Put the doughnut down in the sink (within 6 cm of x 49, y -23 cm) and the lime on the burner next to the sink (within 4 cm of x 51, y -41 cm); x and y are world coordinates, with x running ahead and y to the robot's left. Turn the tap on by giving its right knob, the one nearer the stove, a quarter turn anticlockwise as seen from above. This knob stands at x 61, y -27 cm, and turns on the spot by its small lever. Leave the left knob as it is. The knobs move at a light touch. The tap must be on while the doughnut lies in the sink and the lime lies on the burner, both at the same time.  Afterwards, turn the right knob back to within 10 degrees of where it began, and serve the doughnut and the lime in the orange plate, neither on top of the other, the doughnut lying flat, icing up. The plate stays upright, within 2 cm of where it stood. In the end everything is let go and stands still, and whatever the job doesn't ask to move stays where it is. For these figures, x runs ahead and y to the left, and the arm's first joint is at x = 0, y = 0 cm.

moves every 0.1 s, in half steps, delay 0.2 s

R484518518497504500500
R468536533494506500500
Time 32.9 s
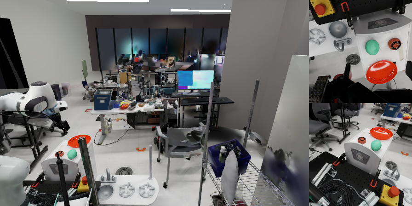C521 R356633467494596528402489517088e329570333

R468536536494506500500
R457546547492508500500
R451550556490510501500
R445552561490510501500
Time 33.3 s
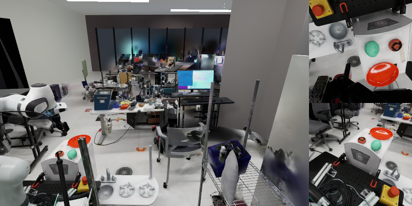C521 R354638469495596526402490519088e329567336

R444558565490512501500
R442558567490512501500
R443554568490512501500
R443552571490510501500
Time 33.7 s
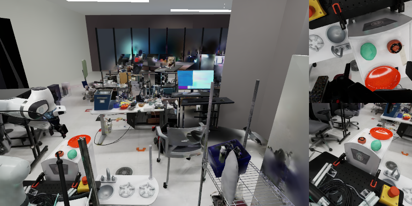C521 R347646476497598522403492524088e330560346

R442552572491510503500
R442552572491510503500
R442554572491510503500
R442558572491510503500
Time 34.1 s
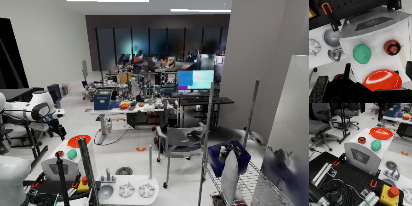C521 R339655484499598517404494528088e331554359

R443556571491510503500
R443562571489512503500
R443564571489512503500
R446564568489512503500
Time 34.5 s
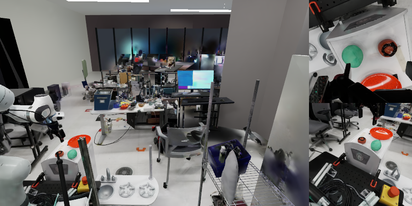C521 R332664492500599513405495532088e331550375

R454564561490512501500
R462556553490512501500
R471548545492510500500
R478538541493508498500
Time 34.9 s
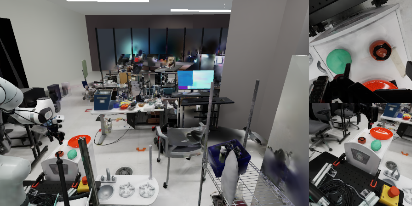C521 R325675499498600507408496538088e331549393

R484528535494508497500
R487520529497506497500
R490514524497506497500
R491514520497506497500
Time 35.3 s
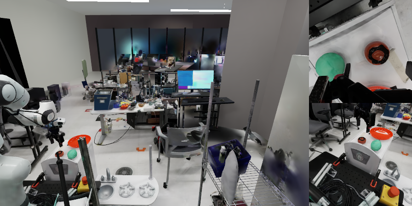C521 R322680502498600503409497541088e332549402

R493514518497506497500
R491514517497506497500
R493514515497506497500
R493510515
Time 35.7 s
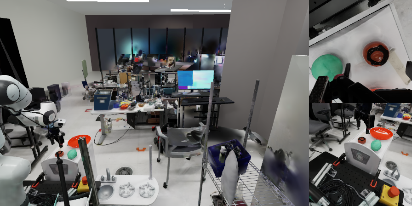C521 R322683503499600501410498543088e332550406

R494504514
R496500513
R496496513
R496494513
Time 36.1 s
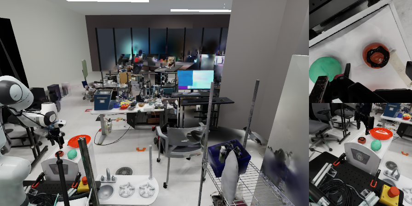C521 R321685504499600499411499545088e332551408

R497494511
R496496510
R497498506
hold
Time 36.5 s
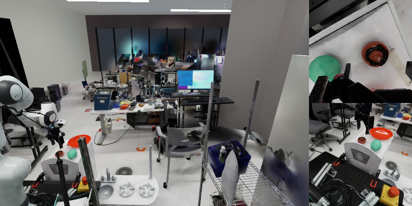C521 R321685505499600500411499545088e332551409

hold
hold
hold
hold
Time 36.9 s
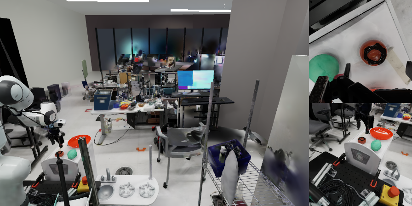C521 R321685505500600500411500545088e332551410

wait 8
R500520503
R498542507
R497560508
R496568513
R496564513
R496550513
R496540513
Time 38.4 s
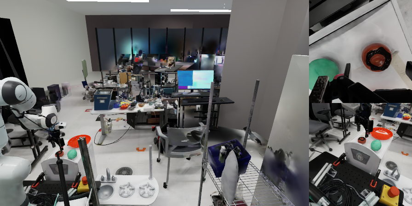C521 R321693505500600498411501545088e333553415

R494530514
R494526514
R494522511
R494524511
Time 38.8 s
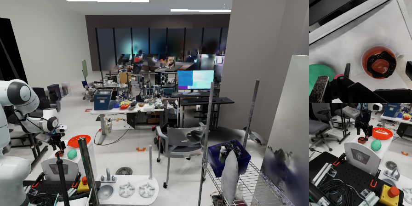C521 R321697505500600498411501545088e333554419

R494524511
R496524510
R496520510
R496514510
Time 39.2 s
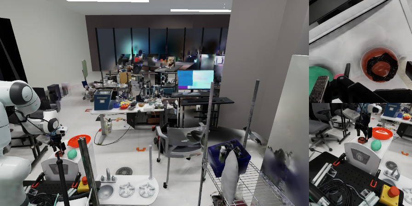C521 R321700505500600498411501545088e333555421

R494508511
R494506511
R494504511
R496504507504500501460
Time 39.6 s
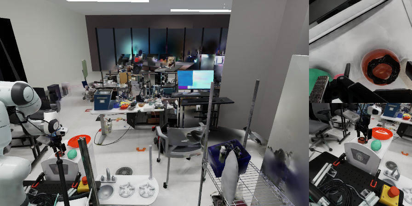C521 R321702505500600498411501545088e333556422

R499504504503500500460
R500502500501500501460
R501500499500500500460
R500500497500500500460
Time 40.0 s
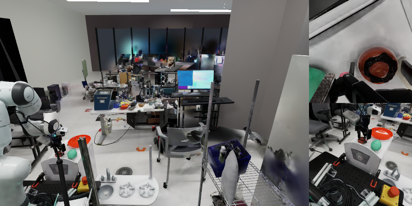C521 R320702507500600500411500545067e333556423

R500500497500500500460
R500500497500500500460
R500500497500500500460
hold
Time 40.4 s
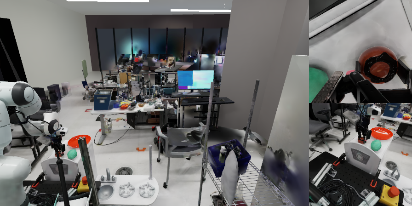C521 R320702507500600500411500545061e333556423

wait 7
R500462497500508503490
R500426497497516506490
R501380496497526508490
R506344494494532511490
R531332495494538514490
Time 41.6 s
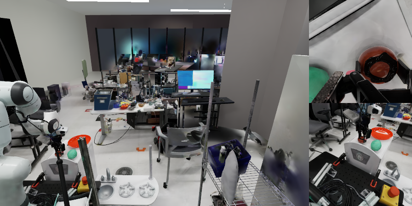C521 R320699507499600500413499549061e333555420

R558338494494544517490
R582382493494540517490
R592426492494534514490
R591460493494528514490
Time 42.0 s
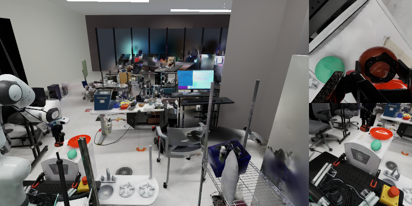C521 R325677507493600500424495565061e333551407

R561480497493518513490
R559486498493516513490
R564488503496514513490
R578490506494516514490
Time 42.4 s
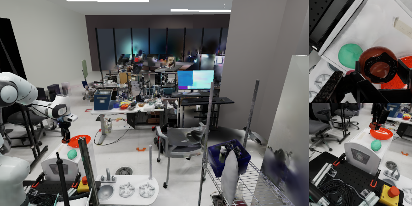C521 R341672506489599500437493577061e336550402

R565492507496512513490
R568494510496512513490
R569494511496512513490
R579494510495514515490
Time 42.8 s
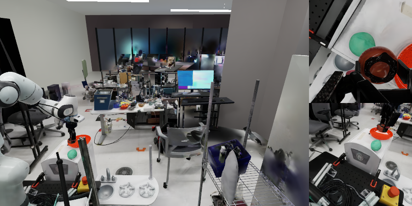C521 R351671505487599501444492583061e337550402

R563494511496510513490
R568498513495512515490
R570502513495514515490
R580504514495516515490
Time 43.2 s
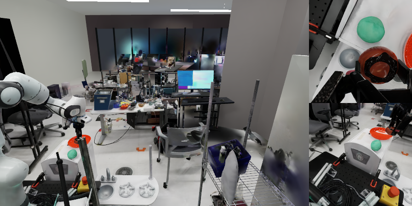C521 R363672505484599501452491588061e340550405

R565502513497512514490
R563512514498514516490
R565522515497516517490
R572532514497520517490
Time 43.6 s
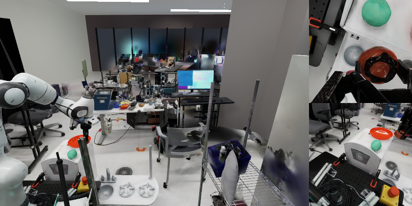C521 R376674505480598502463491593061e344552410

R559526515498514516490
R552540517498508513490
R545552518500504511490
R546564519500502511490
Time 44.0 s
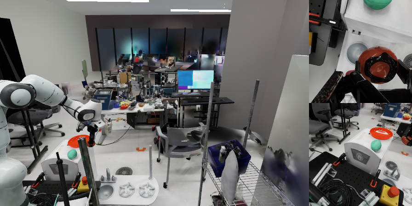C521 R385679505477597503473491596061e347554414

R539554521503500509490
R535564522504498507490
R528572523506498506490
R525582523506496506490
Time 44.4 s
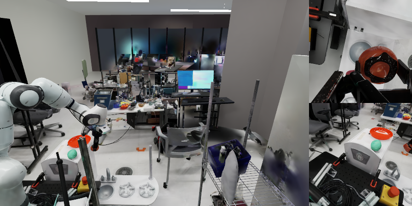C521 R391689504475597501476493597061e352558422

R521566522506496506490
R515572522506496506490
R508576523506496506490
R504586524506496506490
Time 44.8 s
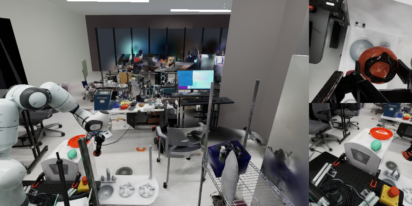C521 R393699504475597501476493597061e355562428

R501570524506498506490
R501576524506498506490
R499580525507498507490
R499588525507496507490
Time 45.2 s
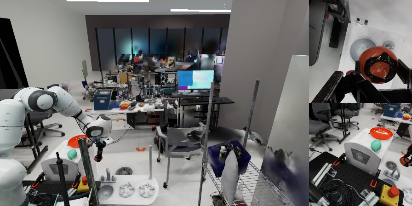C521 R394712504475597500476493597061e358568435

R501572524507496507490
R501578524507498507490
R499582525507498507490
R498590527507498507490
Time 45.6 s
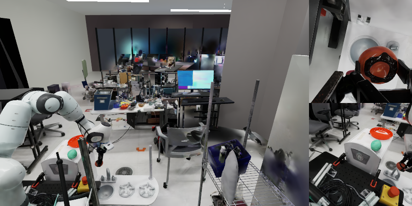C521 R394722504475597500475493597061e360573440

R498574527507498507490
R498580527507498507490
R498584527507500507490
R498592527507500507490
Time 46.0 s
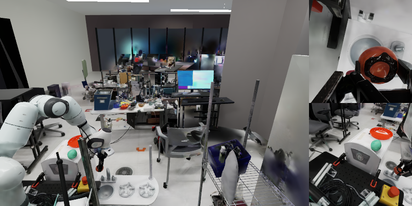C521 R394735504475597500475494597061e364581446

R498574527507500507490
R497578525508498506490
R497582528510500507490
R495574527510500507490
